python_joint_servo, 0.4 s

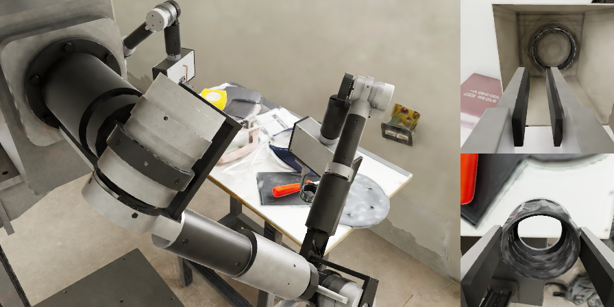R joints 133 -72 -108 -94 42 125 30, 440 -273 113, 0 14 -99, 0 -99 -14, 44. L joints -111 -89 137 -117 -23 129 5, 396 217 109, -3 -2 -100, -90 -44 3, 10. Camera -158 -720 795, 49 61 -62, 78 -63 0
right.servo_j([2.322, -1.263, -1.893, -1.644, 0.730, 2.184, 0.518])
right.gripper.move(0.044)
left.servo_j([-1.932, -1.548, 2.388, -2.041, -0.393, 2.248, 0.079])
left.gripper.move(0.010)

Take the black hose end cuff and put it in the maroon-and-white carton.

right.servo_j([2.178, -1.338, -1.612, -1.601, 1.004, 2.022, 0.451])
right.gripper.move(0.000)
left.servo_j([-1.992, -1.626, 2.169, -2.043, -0.612, 2.311, 0.180])
left.gripper.move(0.066)
